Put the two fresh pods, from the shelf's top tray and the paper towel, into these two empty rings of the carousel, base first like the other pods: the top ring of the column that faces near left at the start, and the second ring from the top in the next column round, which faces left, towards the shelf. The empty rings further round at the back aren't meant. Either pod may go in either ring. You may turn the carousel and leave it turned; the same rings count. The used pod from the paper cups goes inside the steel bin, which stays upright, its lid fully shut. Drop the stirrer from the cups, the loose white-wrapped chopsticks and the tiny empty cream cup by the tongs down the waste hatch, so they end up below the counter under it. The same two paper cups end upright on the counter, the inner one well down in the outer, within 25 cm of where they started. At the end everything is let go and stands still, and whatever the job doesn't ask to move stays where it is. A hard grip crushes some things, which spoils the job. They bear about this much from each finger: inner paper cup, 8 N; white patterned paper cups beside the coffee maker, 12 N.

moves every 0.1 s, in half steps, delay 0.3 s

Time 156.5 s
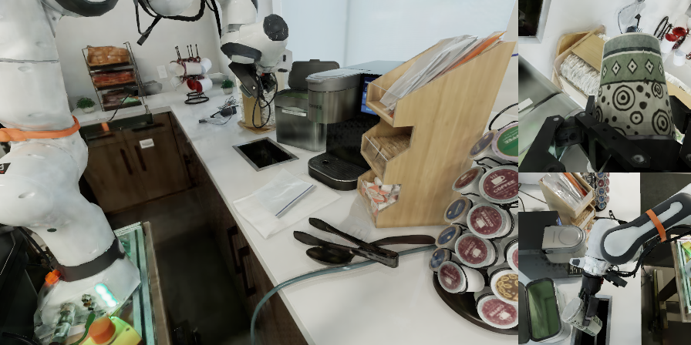C529 R491544509480549585445423532079e425476375

R571510579497502537500
R562514558498500529500
R556516550497500525500
R548514543496498522500
R546512538495498519500
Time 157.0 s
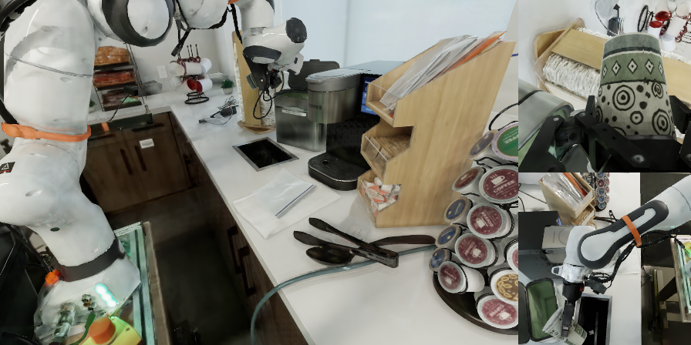C529 R498542523472543586465412533079e438486382

R541512534496498518500
R539516527495498515500
R535518521495498513500
R534520519494498511500
R533518516495498509500
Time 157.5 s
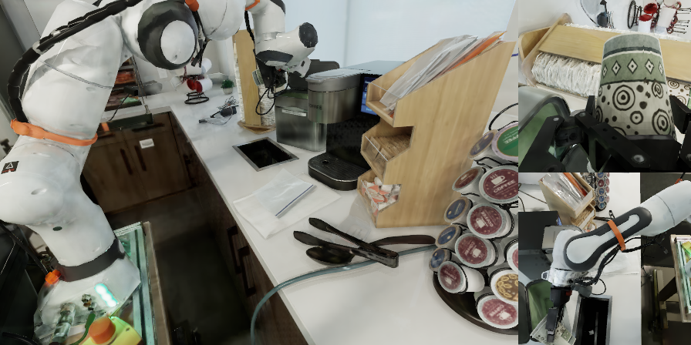C529 R503542530469539586476409533079e445495388

R531520515495498509500
R528520512495498509500
R523522506494498506500
R521522501494498504500
R518522496493496502500
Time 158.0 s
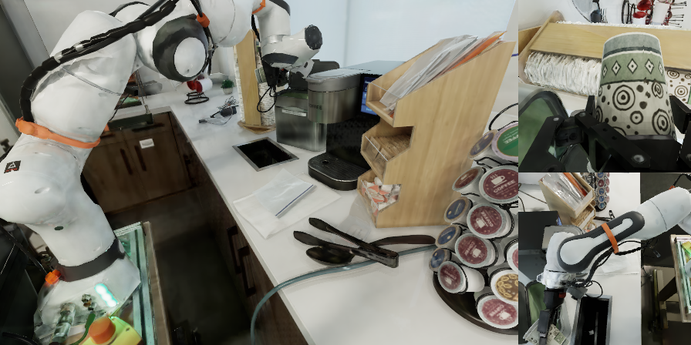C529 R506541535467537587482407532079e448501391

R517520493493496502500
R517520493494496500500
R517518495
R511512498
R506504500
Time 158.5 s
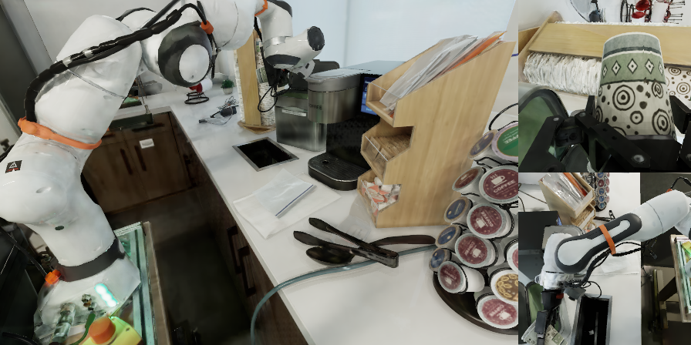C529 R507542535465537586484407533079e449504393

hold
R497496501
R498496499
hold
hold
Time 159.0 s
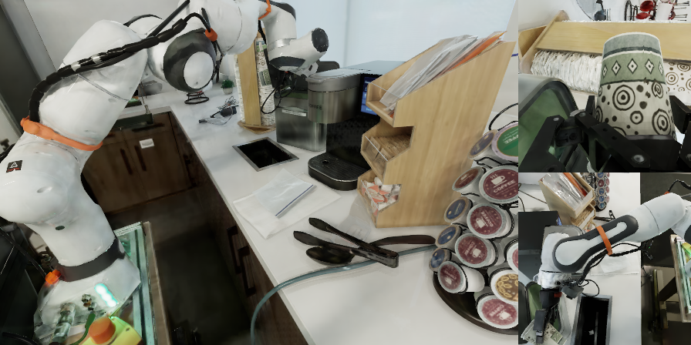C529 R509545535465538585484407534079e450506394

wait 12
R499500504493508514500
R500502511487514529500
R500502517484518539500
R503504522482520543500
R504500523484518539500
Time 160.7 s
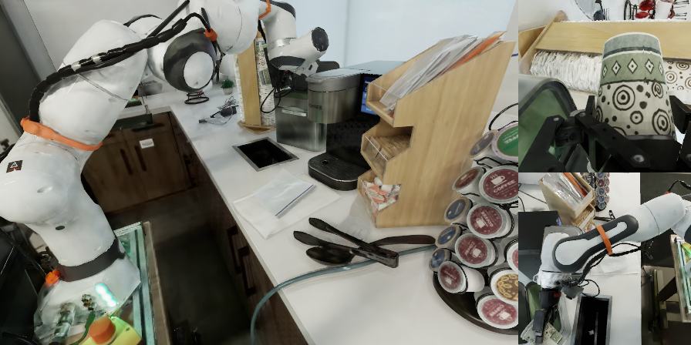C529 R509544535465538586487407536079e450506394

R506498524488516534500
R509494522490514528500
R509494522492514527500
R509494522493512525500
R509496522494512523500
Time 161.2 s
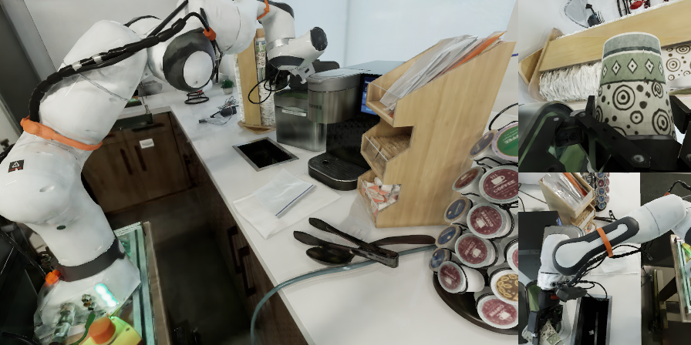C529 R509545536465539585513412546079e449506395

R510496520494512523500
R510496520496510524500
R510494520496510524500
R509494522496510524500
R507496522498508516500
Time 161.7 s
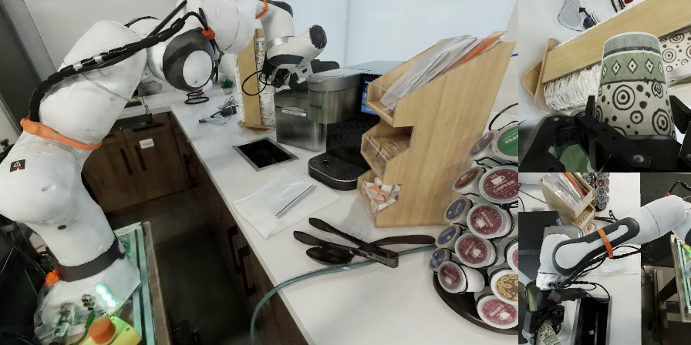C529 R509544537465540585527418550079e449507396

R507498522500504511500
R506500519504502508500
R506500519504502506500
R506500519505500504500
R506500519
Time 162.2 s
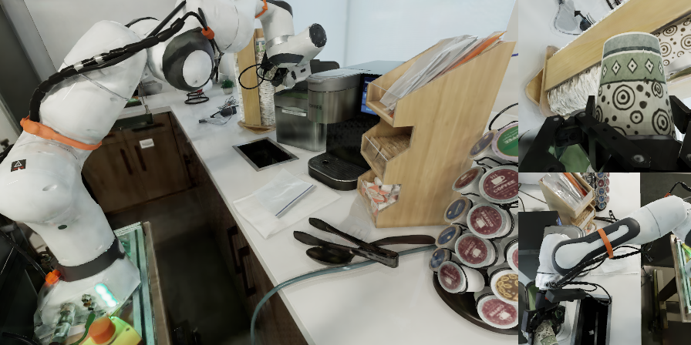C529 R509543537466540585538424552079e449507396

R507498517
R508494513
R507490509
R505490504
R503490499
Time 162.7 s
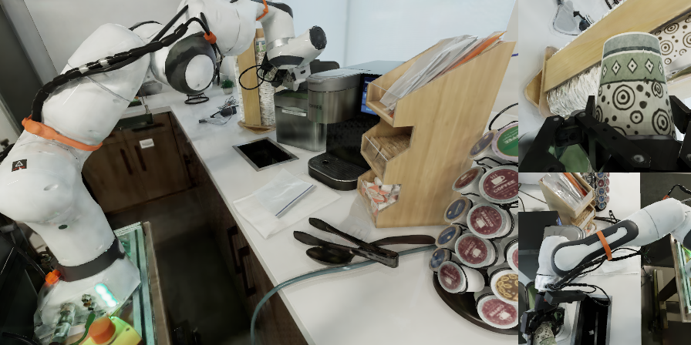C529 R509545539465540585539424552079e449509397

R501494498
hold
R497502497
R497504497
R497504497
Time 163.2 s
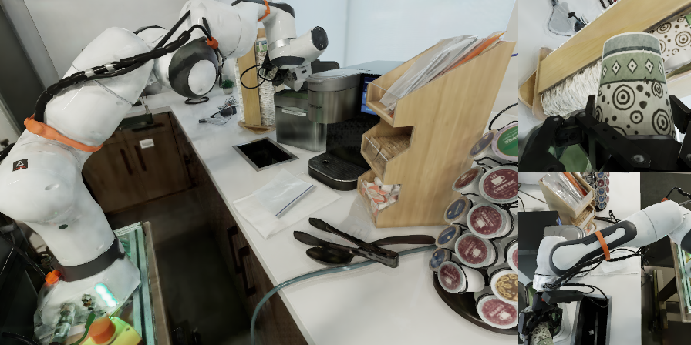C529 R511543540465538586540423550079e450511398

R497504497
R497504497
R497504497
R497504497
R497502497
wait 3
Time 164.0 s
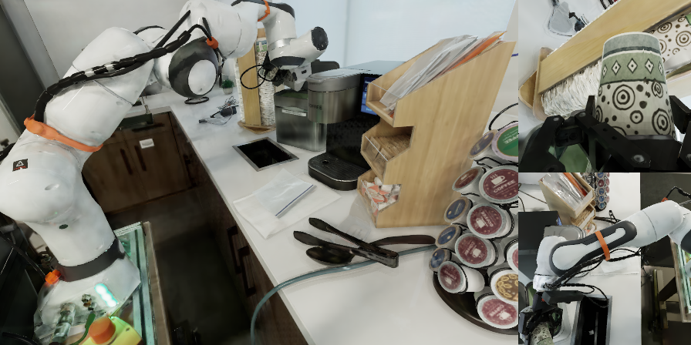C529 R510543540465538586540423550079e450511398

R499496497
R499496497
hold
hold
hold
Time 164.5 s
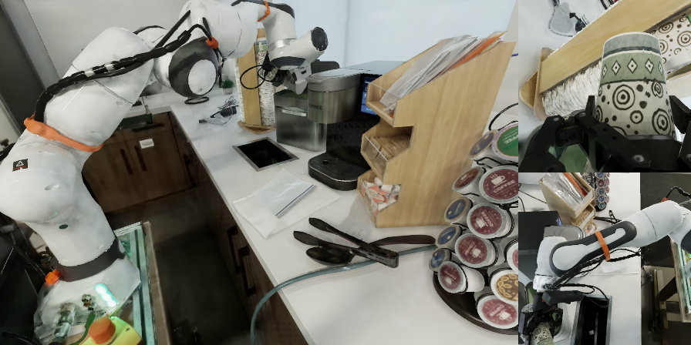C529 R510544540465538586540423550079e450511398

hold
hold
hold
hold
hold
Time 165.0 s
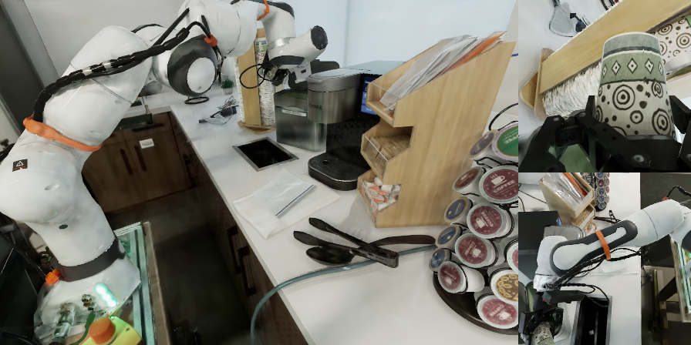C529 R510543539465538585540423551079e450510398

hold
hold
R499502497505496485500
R498502493510490472500
R495502490516486461500
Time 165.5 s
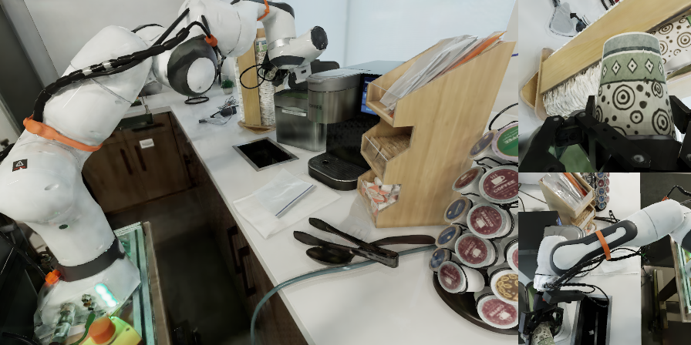C529 R510543539465538585540424551079e450510398

R494502487518482456500
R491500484519482454500
R491498484520480452500
R488498481520480452500
R487498478520480452500
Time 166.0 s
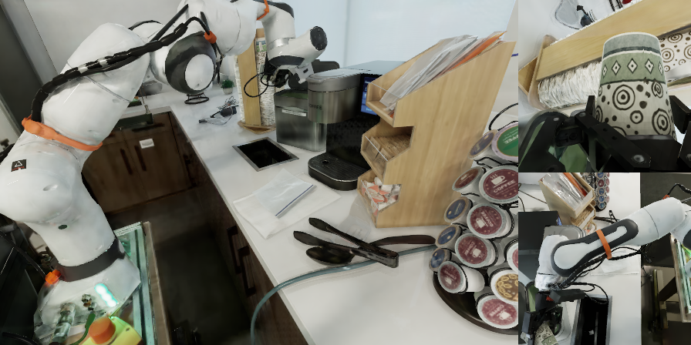C529 R510544538465538586524416548079e449508397

R477498464516482450500
R467498450514484450500
R454498432508486450500
R442498419504488453500
R440500419500492458500
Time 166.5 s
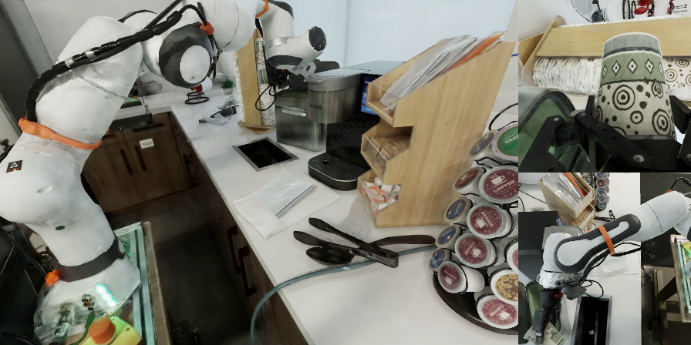C529 R508544534466539586489408537079e448503392

R438502414499494457500
R437506409499494457500
R443508418497494461500
R450514414498494459500
R455518412499494457500
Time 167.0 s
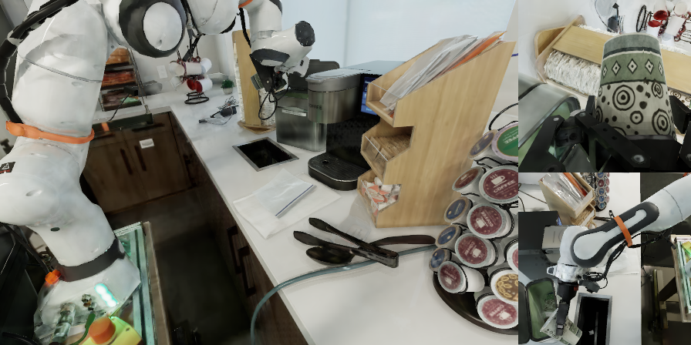C529 R501544522471543585463413532079e440488383

R464518423500494460500
R471524421500494460500
R477528422500492458500
R481526429502492460500
R489532430502492460500
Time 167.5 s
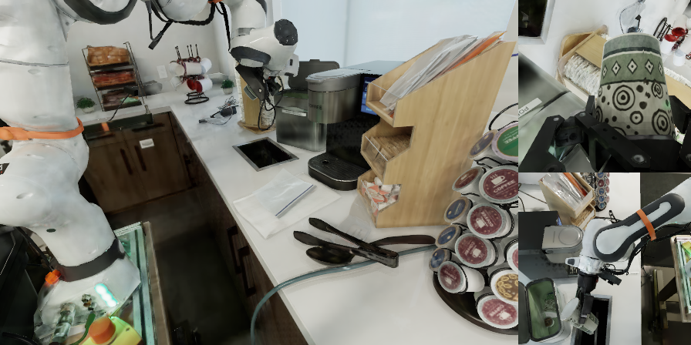C529 R494548506479550584443424531079e427477374

R495536432502492460500
R501538432502492458500
R505542434502492460500
R510542436502490460500
R512544436502490460500
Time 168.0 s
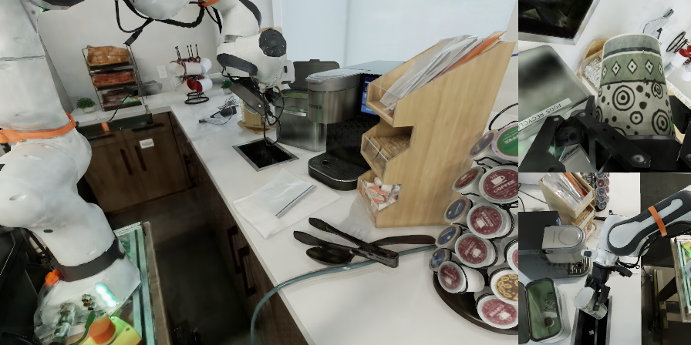C529 R493556491489553584427438529079e418472370

R511526459503492469500
R510526461503492469500
R512528460502490465500
R515534452501490462500
R512524466503492469500
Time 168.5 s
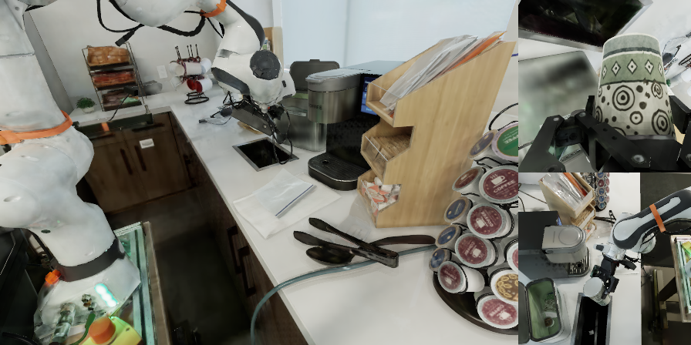C529 R495567477497554584415454527079e414470367

R513526464503492469500
R516528461501490467500
R519536454503490463500
R516524467503490469500
R516528467503490469500
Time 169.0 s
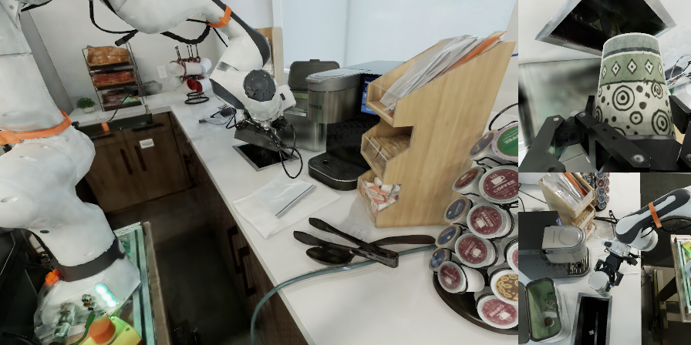C529 R498576466505554584408469525079e414470366

R516530467503488467500
R520538463504488465500
R516526478503490474500
R518532492506490479500
R518534509506488483500
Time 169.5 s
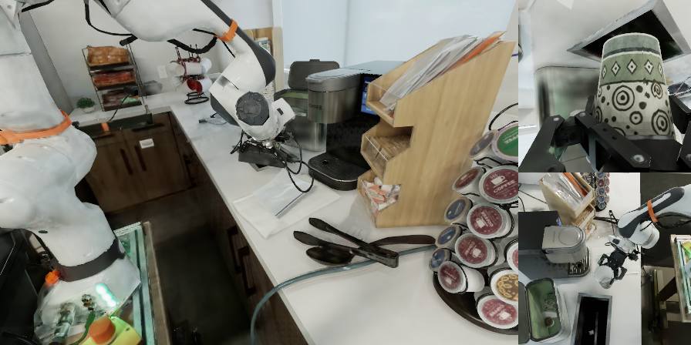C529 R500584453513553584404487523079e415470364

R518536515507488486500
R518528521508490490500
R518526526509490493500
R521520531508492495500
R521516535508492495500
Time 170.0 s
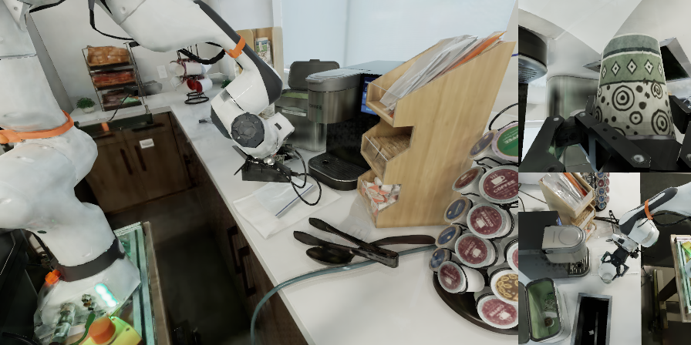C529 R502593446517553583402498522079e419471364

R524512539508492495500
R526508539508492495500
R527508537508492495500
R527508537508494495500
R527508537508494495500
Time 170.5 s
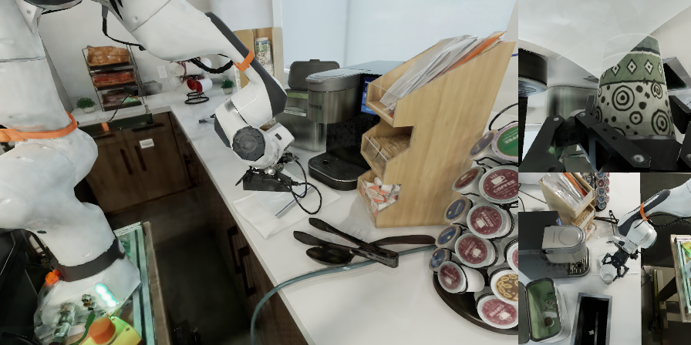C529 R501599444517553583402498521079e424473364

R527502537508494495500
R525500537508494496500
R523498536508494496500
R521498535508494496500
R519498535508494496500
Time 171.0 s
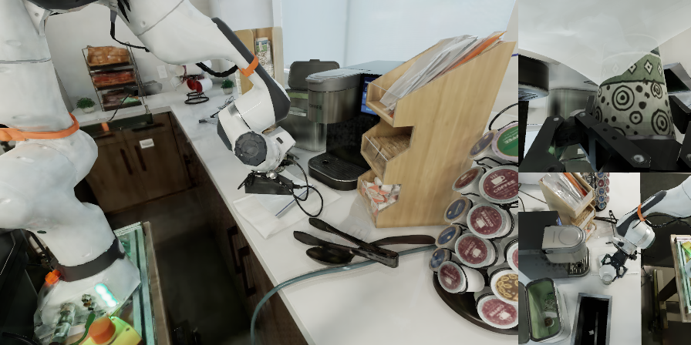C529 R502601445517553583402499521079e426474364

R519498535508492496500
R518498532508494496500
R514498526505496498500
R509500516
R502500507
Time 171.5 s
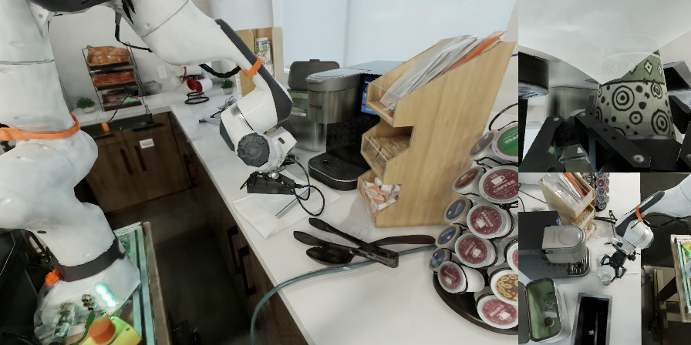C529 R503601446517552584402499520079e428475364

R495500502
R492498499
R492498497
R492498497
R493498495
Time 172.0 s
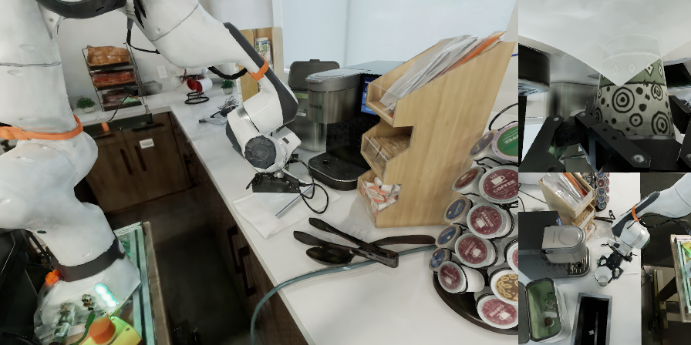C529 R506601449516549586402500519079e431477364

R495498496
R496498494
R496498494
R496498494
R496498494
R496498494
R497498497
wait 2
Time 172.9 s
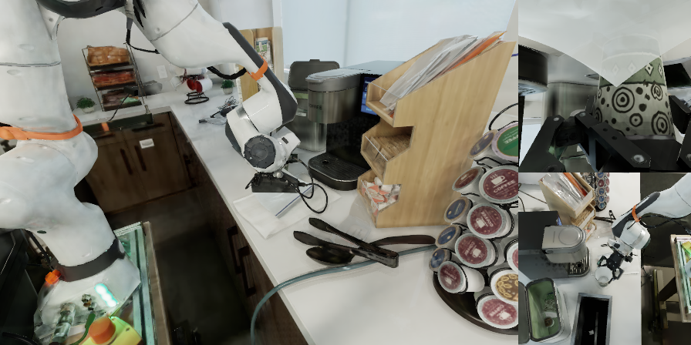C529 R505601450516549586402500518079e431477364

hold
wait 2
R501498503500500500509
R502498501500500500509
R502500501500500500507
hold
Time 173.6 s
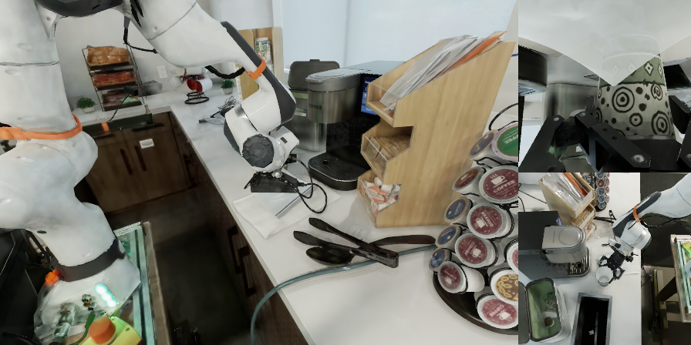C529 R505601449516550585402500518080e430476364

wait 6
R496494475
R489486449
R480476425
R473464409500498500500
R462430429496490494500
R454400451490484488500
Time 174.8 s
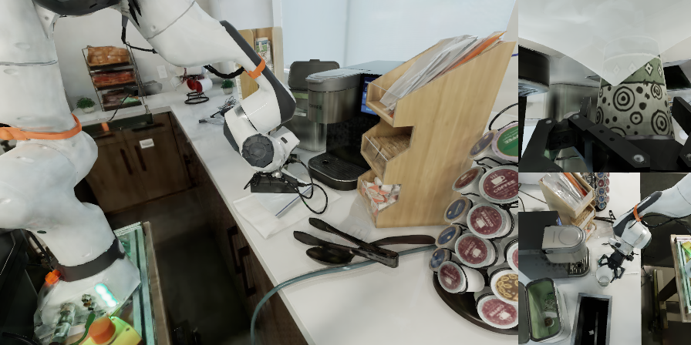C529 R505601447516551585402500519088e428475364

R450370486482478481500
R446352508477476477500
R450356537473474475500
R457370555469474474500
R470394578466474475500
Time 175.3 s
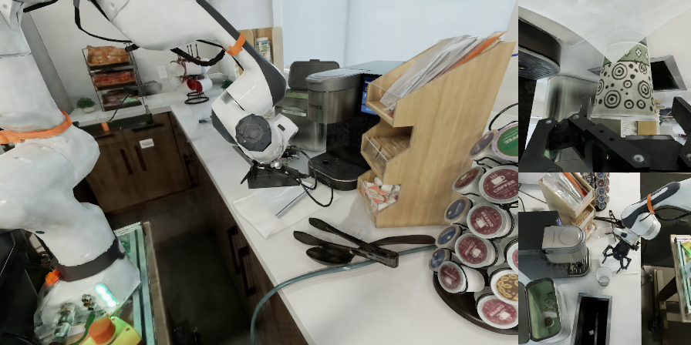C529 R503592437515555582401506514088e416470361

R486412597466474475500
R504422614468474476500
R515430622470474476500
R524444615474478478500
R533458608479480482500
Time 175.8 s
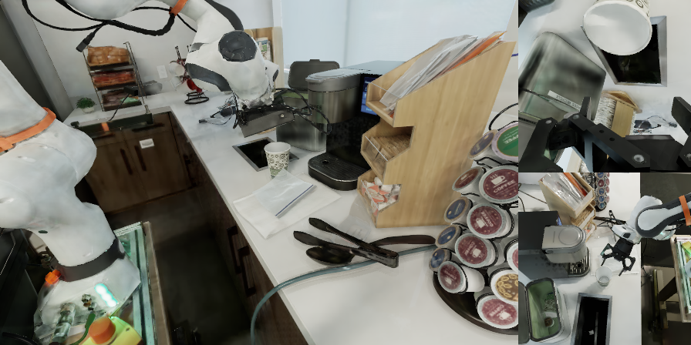C529 R496567448512568573403523494088e393467362

R537472596481482487500
R545484593481482489500
R549488594481482489500
R551492593483482489500
R556496597484482490500
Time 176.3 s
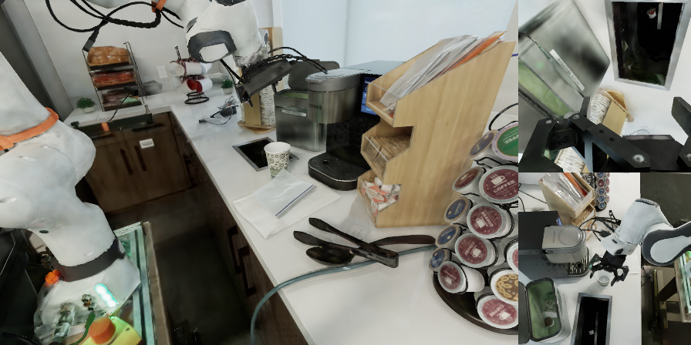C529 R496553468515578560410536475088e395467365

R561502596484482490500
R563506595484482490500
R565514596482482491500
R569520593481482493500
R572526588479482494500
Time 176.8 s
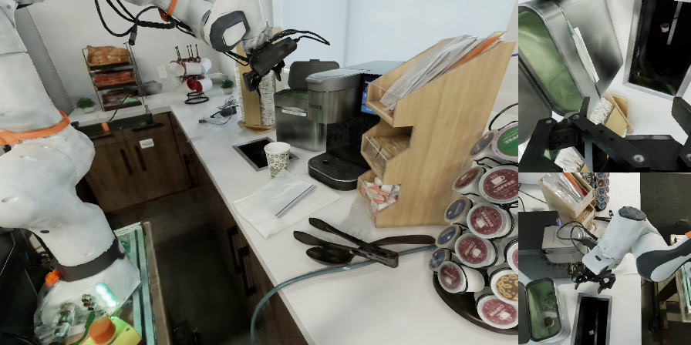C529 R503548485519584550419543460088e411470369

R560528562484488498500
R565530562482488498500
R567530561479488494500
R570528566477486494500
R561528556481490495500
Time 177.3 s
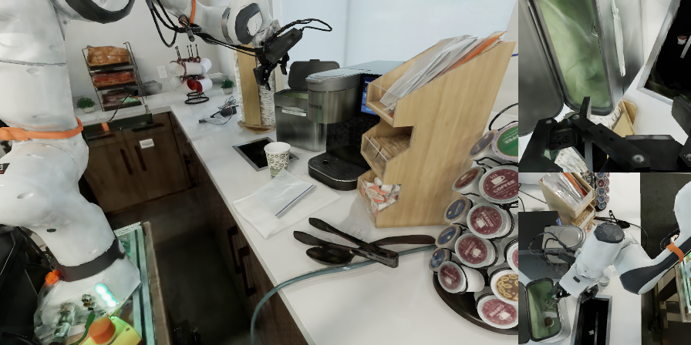C529 R511547501523587544428546448088e427478377

R558530551482492498500
R555532541484492498500
R554530534484494496500
R549530530484494496500
R543530522486494497500
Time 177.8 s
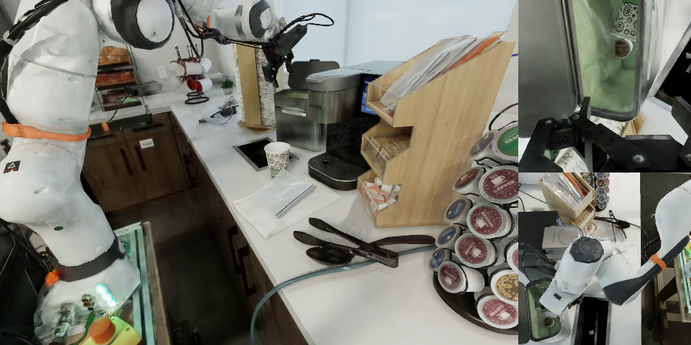C529 R518548512525589538435545438088e436487387

R539530516485494499500
R536530511487494500500
R535530508487492500500
R534530506487492500500
R532530505485492499500
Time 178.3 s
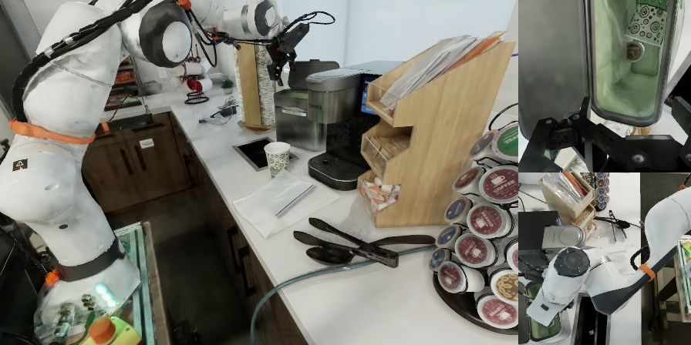C529 R522548518527590535438544435088e440495394

R530530500487494500500
R525530496489496500500
R522532491489496500500
R520532486489496500500
R519530483489496502500
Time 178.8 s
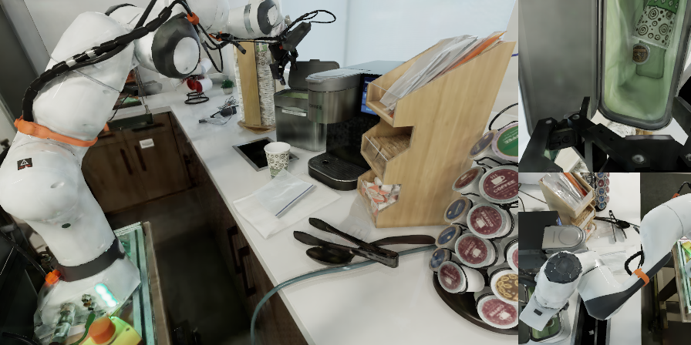C529 R525548521528590534440544433088e441500399

R517530483490496503500
R515526488493498502500
R511518493
R505510498
hold
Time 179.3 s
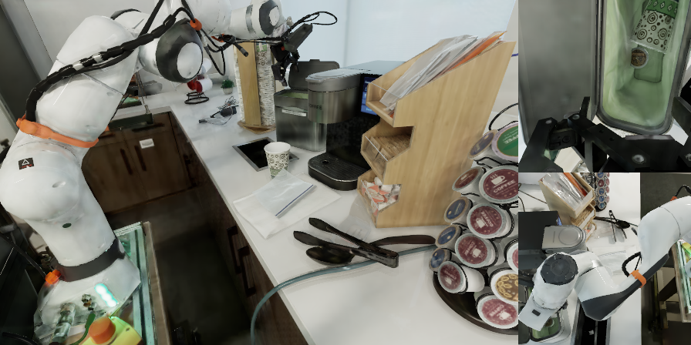C529 R526550521528591532441542431088e442503401

R497496501
R496494499
R498496499
hold
R499500496
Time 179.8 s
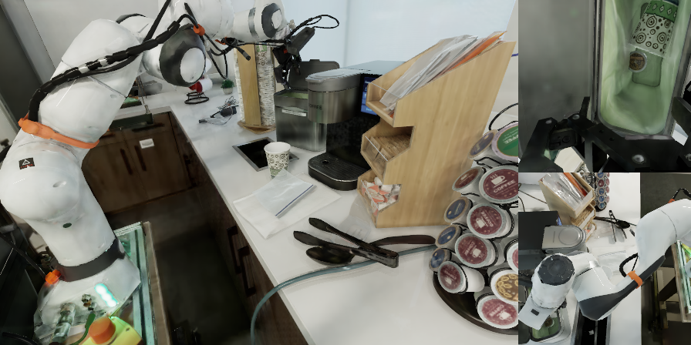C529 R528552520527591530441541430088e443505402

R499500496
R499500496
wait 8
R500502494503516503461
R501504492506532506461
R502506490509544510464
R503508491511550510474
R501508492513554511483
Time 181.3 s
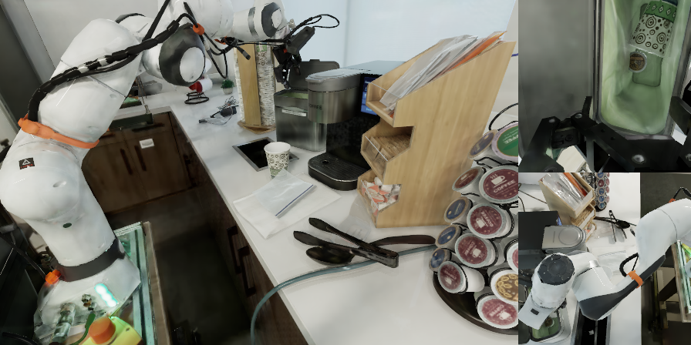C529 R528552520527591530438541432080e442504401

R500508494515554512493
R499508496516554510500
R501506498516554510500
R500506500517556511500
R499506502517556511500
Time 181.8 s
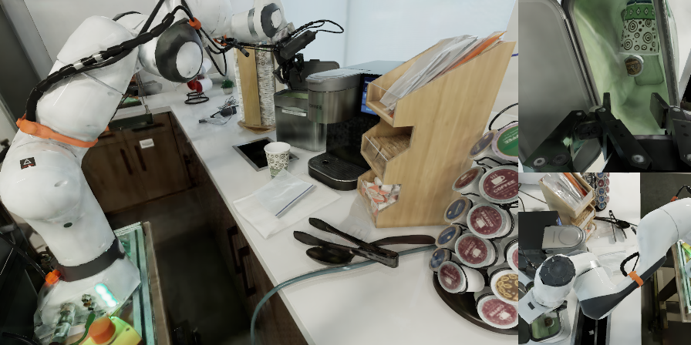C529 R529554516530592526418539457048e442503401

R499508504517554511500
R499508504519554513500
R497510503519552513500
R497512503519552513500
R494514504517550512500
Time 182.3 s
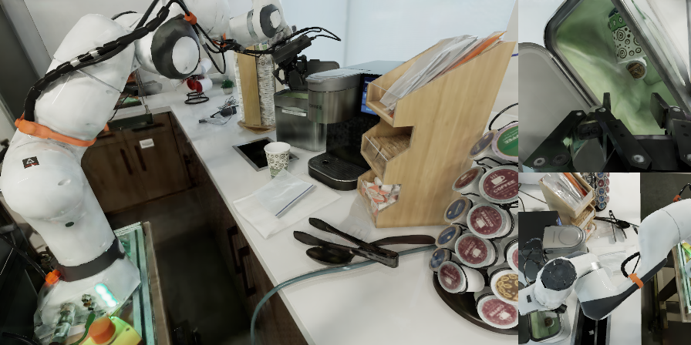C529 R531555513534592521407536491048e440502401

R494516504516550514500
R494518506516548514500
R494522506516546514500
R497530509514544514500
R498536512514542514500
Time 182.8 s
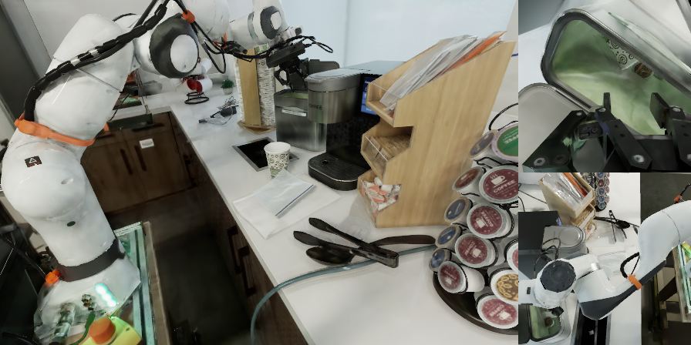C529 R533557511535592518408531524048e440503402

R501552520510532512500
R504560525509522512500
R504558529507514509500
R507552534506508506500
R508542537507504505500
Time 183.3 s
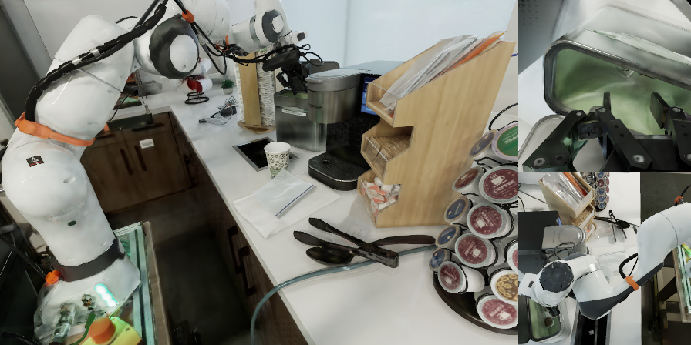C529 R535561509535592515416524549048e440504403

R507534539508502503500
R505530538508500503500
R505528538508500503500
R505526538508500501500
R507526539508498501500
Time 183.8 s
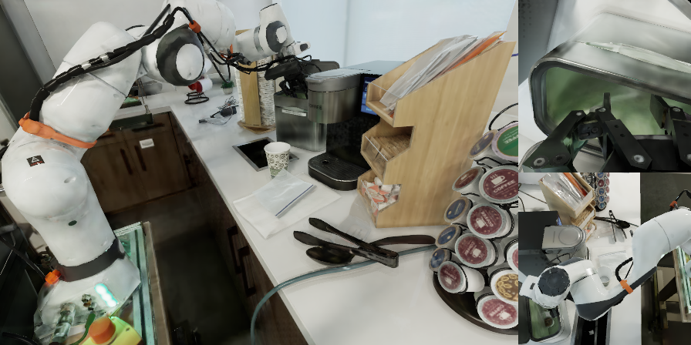C529 R536569509534593512418522553048e442508405

R507526541508498501500
R505520540508498501500
R504516537508498501500
R502510537508498501500
R502508535508498501500
